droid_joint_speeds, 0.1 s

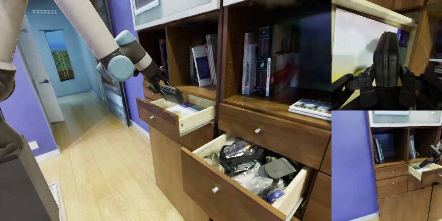R joints -189 -60 124 -191 -85 -106, 625 62 393, 59 0 -80, 79 15 59, 42. Camera 201 -578 587, 51 78 -37, 82 -57 -9

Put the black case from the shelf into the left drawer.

[0.05, 0.20, -0.07, -0.22, -0.04, 0.04, 0.98]
